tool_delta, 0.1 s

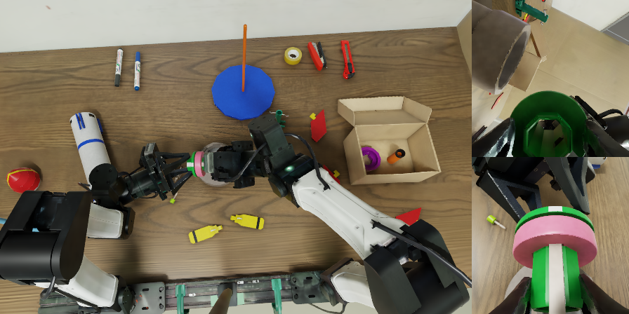R -53 690 234, -79 58 18, -6 -37 93, 30. L -118 702 236, 89 8 45, -12 -91 40, 43. Camera 835, 0 94 34, 100 0 0

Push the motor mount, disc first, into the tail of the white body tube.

R500500500500500500470 L499504488500500503501
